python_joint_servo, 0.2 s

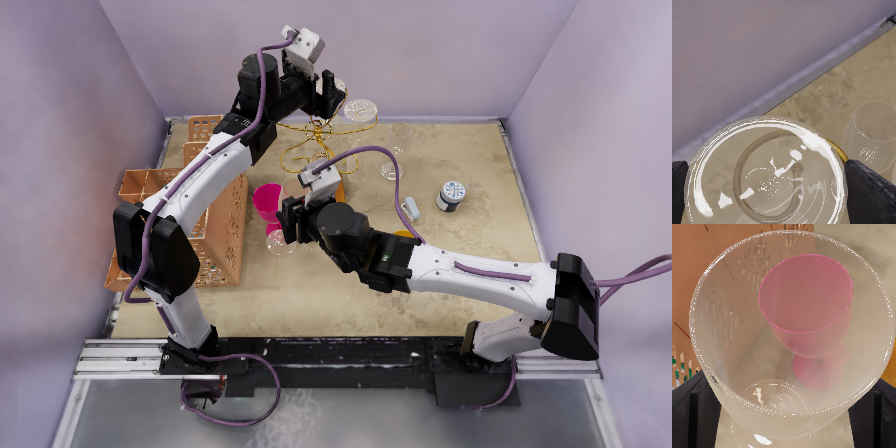R joints 68 84 65 7 31 17, 244 91 281, 78 59 -20, 56 -81 -19, 54. L joints -25 105 98 3 16 2, 504 23 358, 75 -65 -8, -65 -76 0, 69. Camera -112 11 859, 48 -1 -88, 0 -100 0
right.servo_j([1.184, 1.468, 1.131, 0.115, 0.533, 0.305])
right.gripper.move(0.054)
left.servo_j([-0.432, 1.832, 1.710, 0.046, 0.278, 0.032])
left.gripper.move(0.069)

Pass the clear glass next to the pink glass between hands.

right.servo_j([1.183, 1.469, 1.124, 0.123, 0.531, 0.304])
right.gripper.move(0.041)
left.servo_j([-0.432, 1.822, 1.711, 0.030, 0.271, 0.034])
left.gripper.move(0.054)
